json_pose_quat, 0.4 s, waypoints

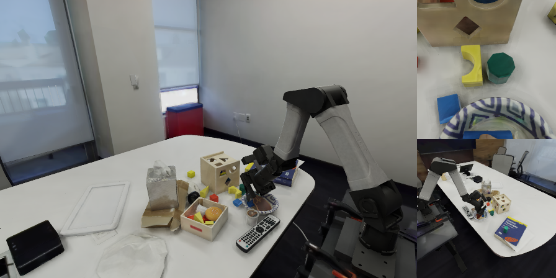R 389 -156 53, 60 -24 -76, -35 -94 2, 68. Camera 42 539 602, 61 -71 -36, -76 -65 -2
{"arm": {"position": [0.389, -0.156, 0.053], "rotation": [0.069, 0.924, -0.166, 0.337], "gripper": 0.068}}

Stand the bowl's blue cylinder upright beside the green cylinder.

{"arm": {"position": [0.394, -0.162, 0.039], "rotation": [0.070, 0.925, -0.171, 0.333]}}
